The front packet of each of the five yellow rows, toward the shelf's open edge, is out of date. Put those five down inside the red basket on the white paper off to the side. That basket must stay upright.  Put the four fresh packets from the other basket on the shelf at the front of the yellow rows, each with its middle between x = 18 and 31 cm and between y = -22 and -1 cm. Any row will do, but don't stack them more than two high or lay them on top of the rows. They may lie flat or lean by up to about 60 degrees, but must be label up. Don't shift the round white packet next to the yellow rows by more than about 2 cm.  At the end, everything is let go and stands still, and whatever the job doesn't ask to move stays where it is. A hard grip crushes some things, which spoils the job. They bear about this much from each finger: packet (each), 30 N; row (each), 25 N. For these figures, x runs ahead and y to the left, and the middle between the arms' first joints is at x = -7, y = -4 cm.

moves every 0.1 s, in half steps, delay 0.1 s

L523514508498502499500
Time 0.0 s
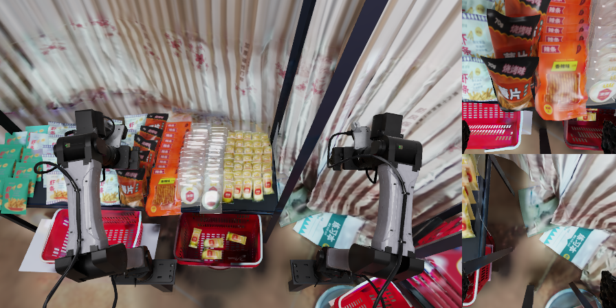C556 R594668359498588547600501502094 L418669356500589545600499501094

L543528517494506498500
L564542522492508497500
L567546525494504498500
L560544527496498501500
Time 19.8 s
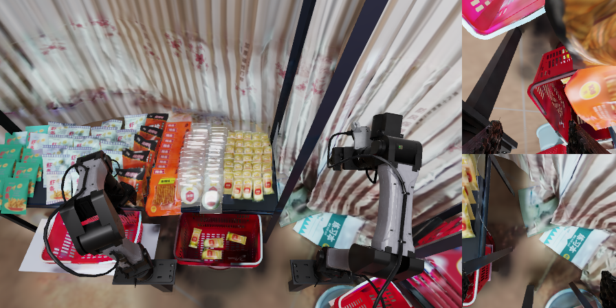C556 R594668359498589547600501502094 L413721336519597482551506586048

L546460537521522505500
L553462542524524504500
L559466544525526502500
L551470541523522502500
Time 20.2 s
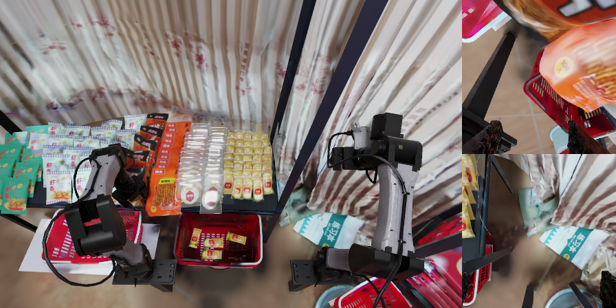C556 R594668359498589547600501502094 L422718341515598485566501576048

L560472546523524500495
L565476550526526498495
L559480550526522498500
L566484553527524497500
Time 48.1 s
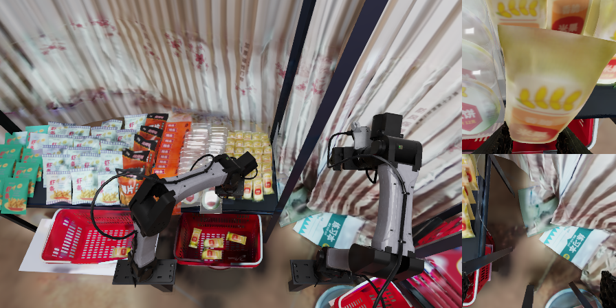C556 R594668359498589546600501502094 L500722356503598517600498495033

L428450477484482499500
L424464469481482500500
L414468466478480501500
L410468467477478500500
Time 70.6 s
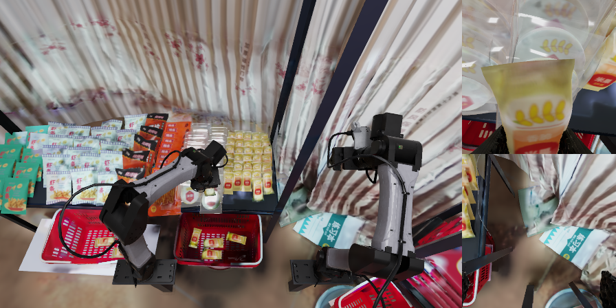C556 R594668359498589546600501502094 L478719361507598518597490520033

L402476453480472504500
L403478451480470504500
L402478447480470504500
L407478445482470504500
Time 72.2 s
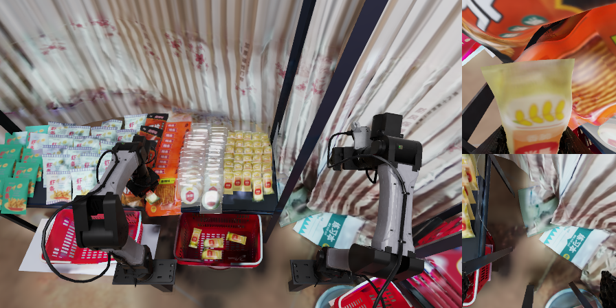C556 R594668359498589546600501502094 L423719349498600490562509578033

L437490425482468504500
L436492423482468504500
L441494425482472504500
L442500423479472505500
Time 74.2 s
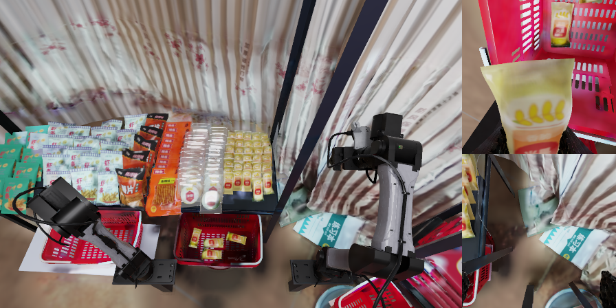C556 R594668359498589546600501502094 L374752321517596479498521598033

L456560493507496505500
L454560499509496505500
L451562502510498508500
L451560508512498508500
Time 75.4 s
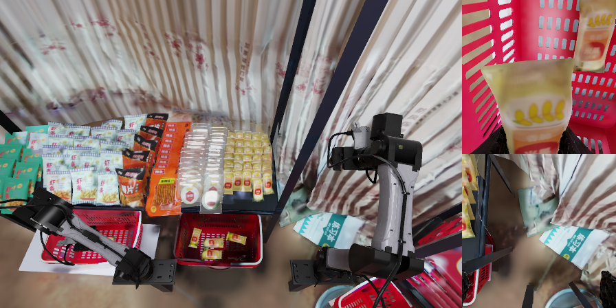C556 R594668359498589546600501502094 L359791319513598489495512599033

L466568518511504510500
L473568516509504510500
L478562514509504510500
L481552512508502507500
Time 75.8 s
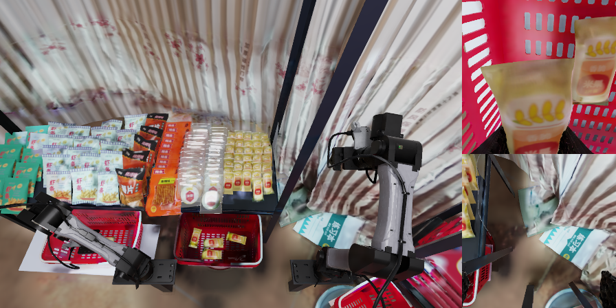C556 R594668359498589546600501502094 L356805320510599492497509600033

L483534513506502506500
L483526513504500506500
L485518512505500504500
L490518509
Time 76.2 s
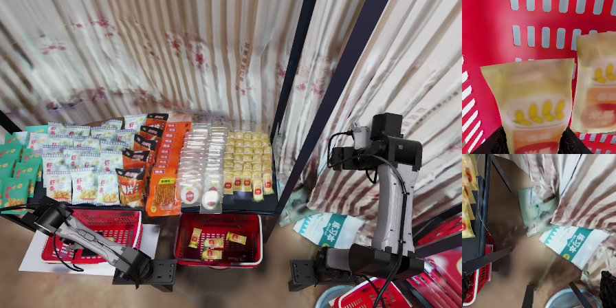C556 R594668359498589546600501502094 L355812320508599493497507600033

L495514507
L498510506
L498508506
L495506507
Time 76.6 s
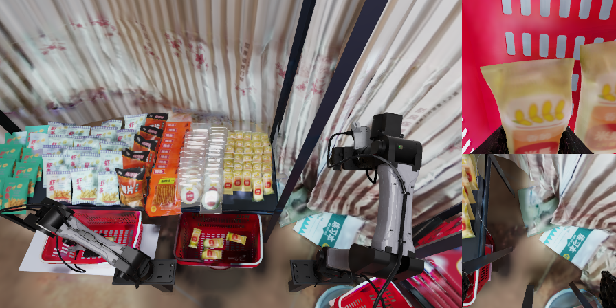C556 R594668359498589546600501502094 L355816320508599493497507600033

L495506507
L495502507502500501520
L495498507502500501519
L497494508503500499511
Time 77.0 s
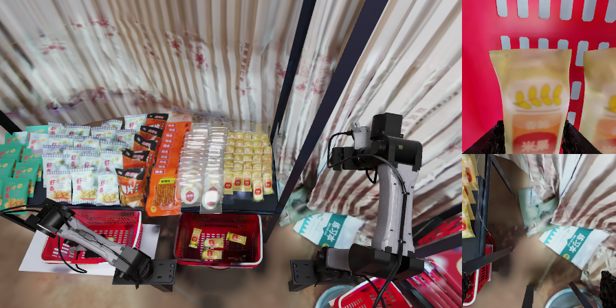C556 R594668359498589546600501502094 L355818320507600494497507600051

L495492507
L495490507
L498490506
L501490504
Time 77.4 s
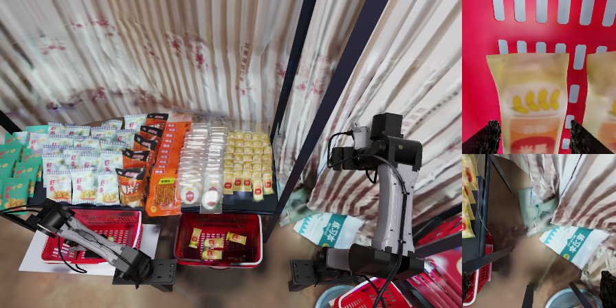C556 R594668359498589546600501502094 L355818320507600494497506600051

L501490504
L501490503
L499492502
L500492500
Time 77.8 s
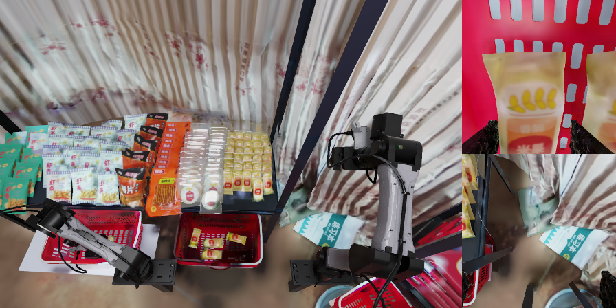C556 R594668359498589546600501502094 L355818321507600495497505600051

L500492500
L497492501
L496492501
L495492502
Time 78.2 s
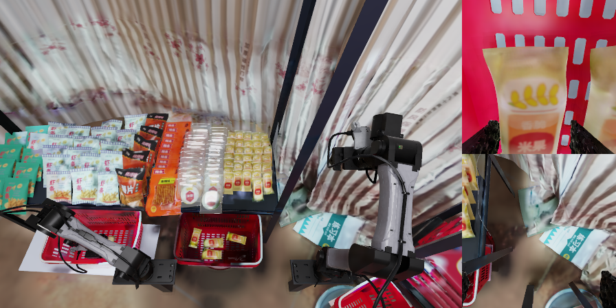C556 R594668359498589546600501502094 L356818320509599494498506600051

L492492504
L492494504
L493494502
L497498501
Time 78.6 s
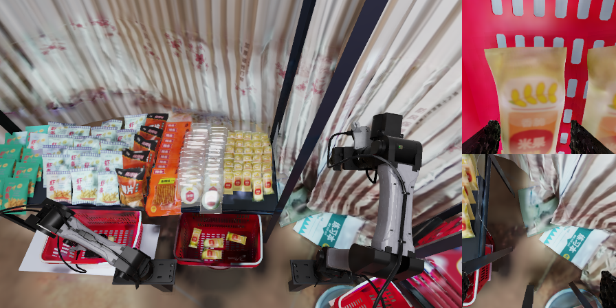C556 R594668359498589546600501502094 L355817321508600495497506600051

hold
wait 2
L497476501
L497448503
L499412504
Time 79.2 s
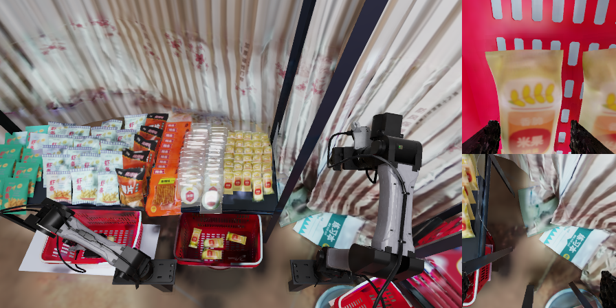C556 R594668359498589546600501502094 L354814321508600495497505600051

L504390506497502497500
L521382501494502492500
L535382495492500487500
L556384485489500482500
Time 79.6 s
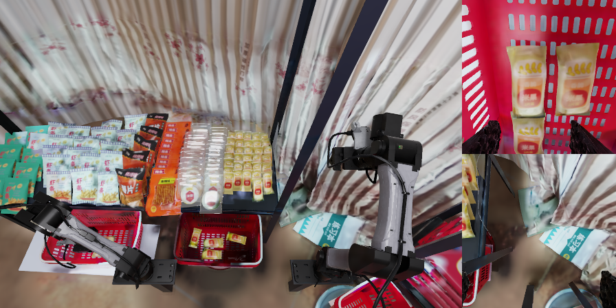C556 R594668359498589546600501502094 L351794323505600496498504600051

L567386483486500478500
L574386481484502478500
L577388480484502480500
L583388480481504481500
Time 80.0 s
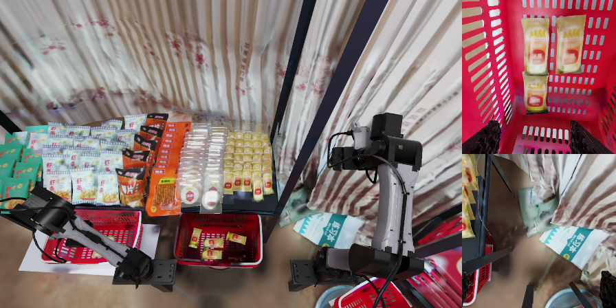C556 R594668359498589546600501502094 L356774323509599493500507600051

L588390479479506480500
L590392485477510481500
L593394483476514483500
L595396482475516487500
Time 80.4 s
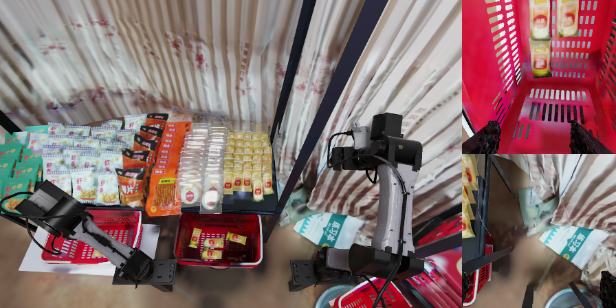C556 R594668359498589546600501502094 L365755325513599490506510599051

L596396478472518488500
L597400483474520491500
L598404485475524493500
L599408496478526497500
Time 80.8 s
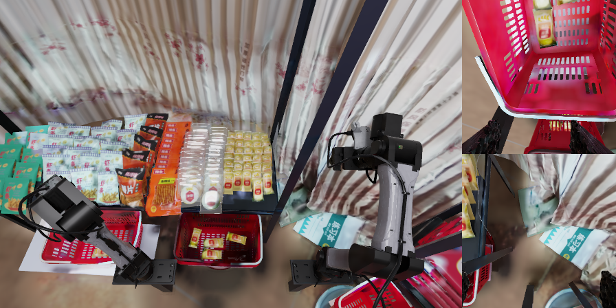C556 R594668359498589546600501502094 L378737327512598483519514597051

L599412502482528498500
L596420516485532499500
L591426529490532503500
L582440537497530503500
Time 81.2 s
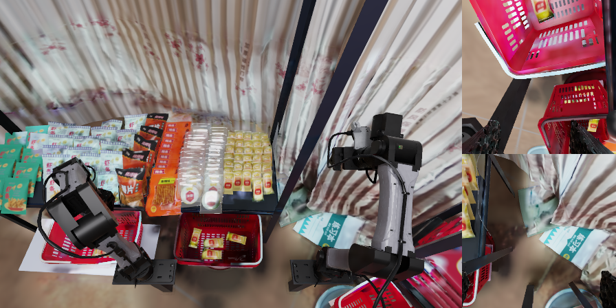C556 R594668359498589546600501502094 L393724333508598479538517591051

L574454536499526504500
L564466530499520502500
L562472534502520501500
L567474540504522499500
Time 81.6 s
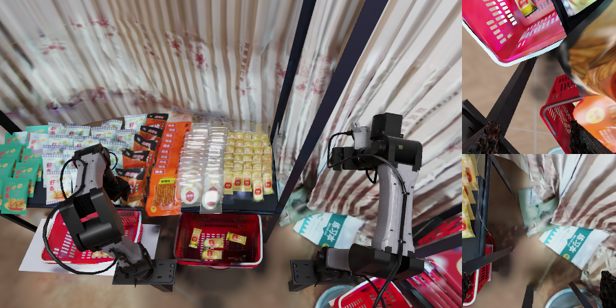C556 R594668359498589546600501502094 L405718340502598480553516584051

L568476543504522499500
L572482544505522498500
L574486543503522497500
L574492543503522497500
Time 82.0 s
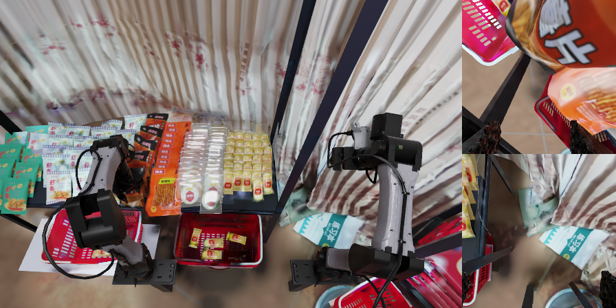C556 R594668359498589546600501502094 L416714347499599485566512575051

L577498541501522496500
L579504542497520497500
L577510539495520496500
L580512538494520498500
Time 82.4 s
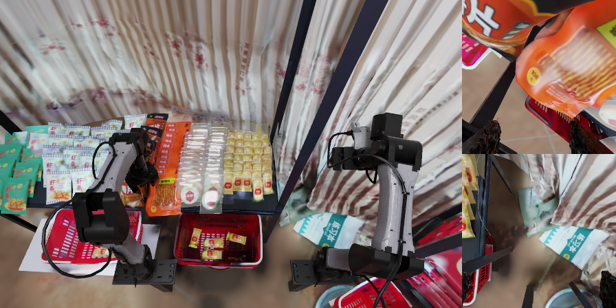C556 R594668359498589546600501502094 L429712353498599489576508564051

L581512534496520499500
L581510534496520499500
L584512531496518499500
L585514529496518501500
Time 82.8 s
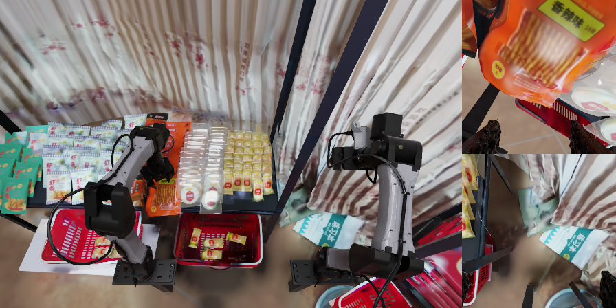C556 R594668359498589546600501502094 L442711359498600491585507553051

L583516524496518501500
L585518523497518501500
L586518521497516501500
L586518521499516502500
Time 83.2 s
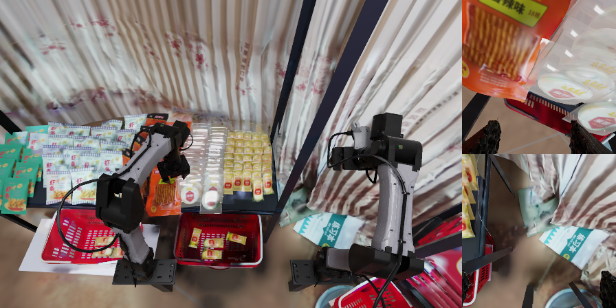C556 R594668359498589546600501502094 L455711362497600493591506542051

L588518520499514502500
L589520518501514503500
L587522517501514503500
L588524514501514504500
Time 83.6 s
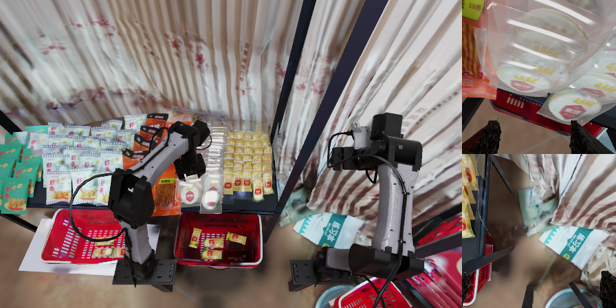C556 R594668359498589546600501502094 L469711364498600496595504531051

L588524514502514505500
L587524513504512506500
L587526507504512506500
L587526507506512506500
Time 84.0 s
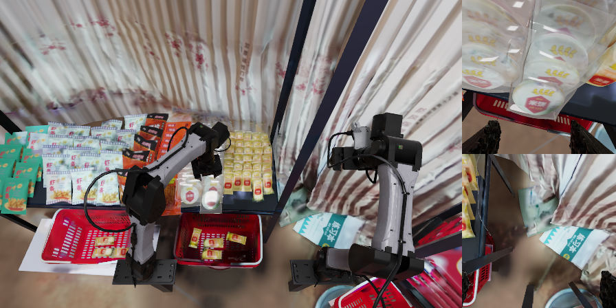C556 R594668359498589546600501502094 L484712365499600500598501522051

L582528507506510506500
L582530507508510507500
L582532507510508508500
L580532508512508508500
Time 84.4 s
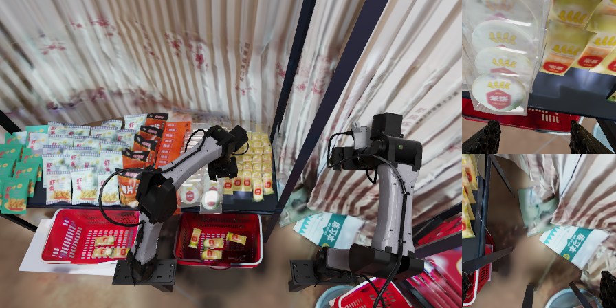C556 R594668359498589546600501502094 L499712364501600503599498514051

L583534505513508506500
L583536505515508505500
L583538505515506505500
L587542507518506504500
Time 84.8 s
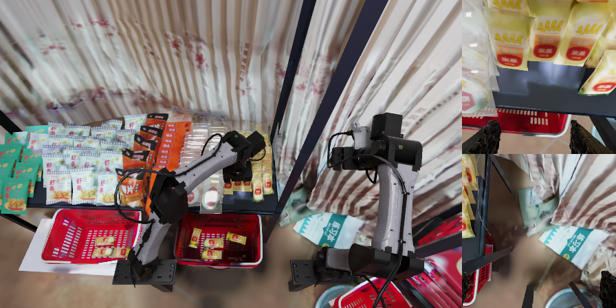C556 R594668359498589546600501502094 L512713362502600508600497506051

L588544509518506502500
L581546511518504502500
L561540519517500500500
L552544522515498499500
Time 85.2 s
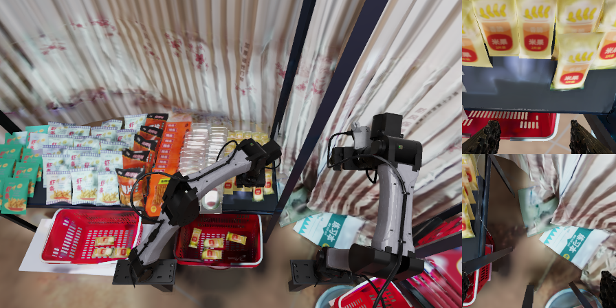C556 R594668359498589546600501502094 L522716359503599512600497501051

L548546525515498499500
L550550526515498499500
L548550525515498499500
L543548523513500498500
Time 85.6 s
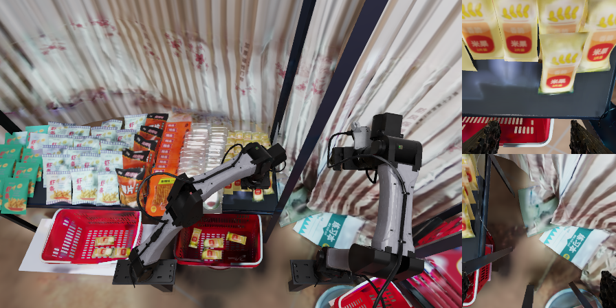C556 R594668359498589546600501502094 L526719359503599514600497501051

L536544525513498498500
L529548527511498499500
L524554527510498501500
L521560524509498503500
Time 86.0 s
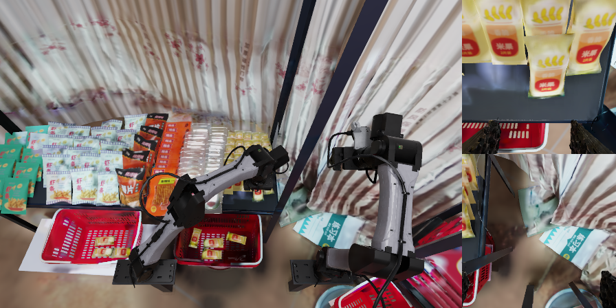C556 R594668359498589546600501502094 L528719360505599516600494500051

L519560524509498503500
L516556520507498505500
L514552520507498505500
L515548518507498505500
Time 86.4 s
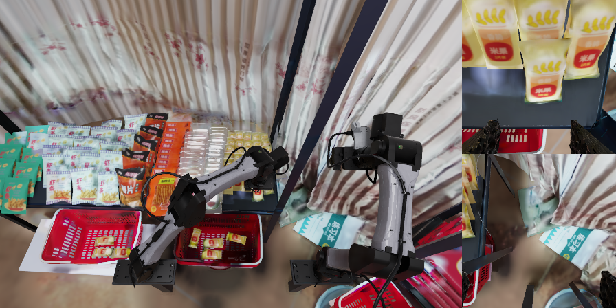C556 R594668359498589546600501502094 L529721361506598517600494500051

L515546518507498505500
L513546517507498505500
L513546517507498505500
L512540515505498504500
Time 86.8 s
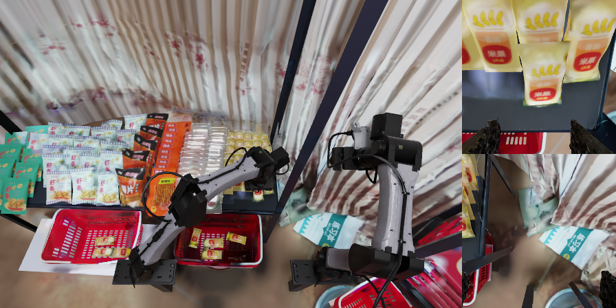C556 R594668359498589546600501502094 L529724362505598518600495500051

L507524509
L505508504
L504498501
L501496498
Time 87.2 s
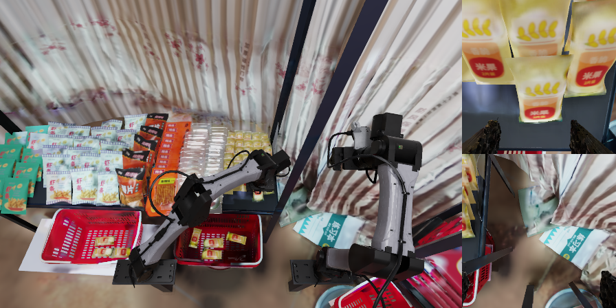C556 R594668359498589546600501502094 L530727363504598520600496501051

L499496497
L499496497
hold
hold
L499498497
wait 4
L500514500501496498500
L501528498501494498500
L501530498501494498500
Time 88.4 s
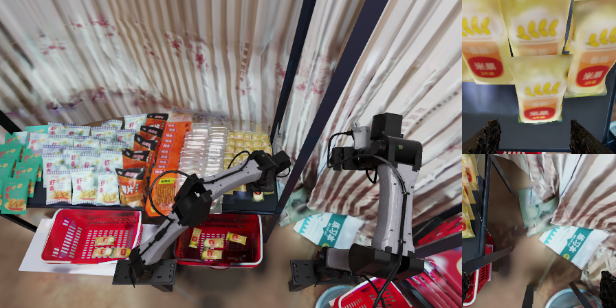C556 R594668359498589546600501502094 L529730362502598518600498502051

L509520505504496495500
L513514511505496493500
L511514512504498495500
L507512509
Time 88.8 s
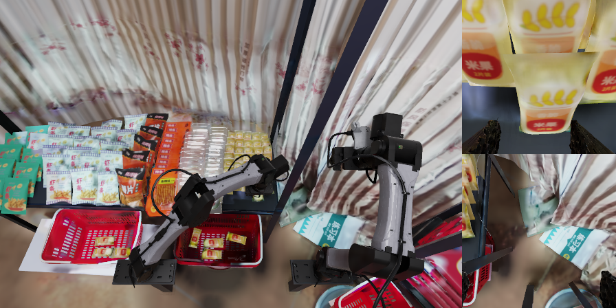C556 R594668359498589546600501502094 L530734362502598519600497504051

L506516508
L503520510
L503524510
L501528509
